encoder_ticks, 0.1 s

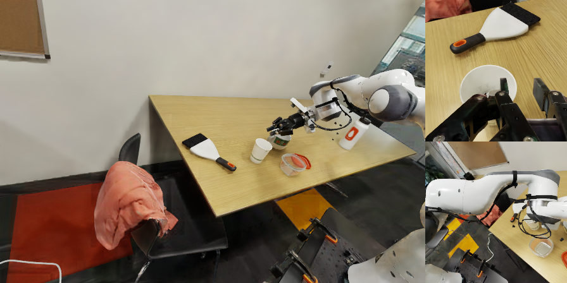R joints -41 55 -9 -75 60 99 49, 596 -356 160, 43 70 -57, 83 -56 -6, 35. Camera 287 632 671, 43 -70 -57, -69 -66 28
1580,2678,1942,1197,2735,3175,2605,35

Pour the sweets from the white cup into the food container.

1592,2698,1955,1198,2742,3203,2598,35
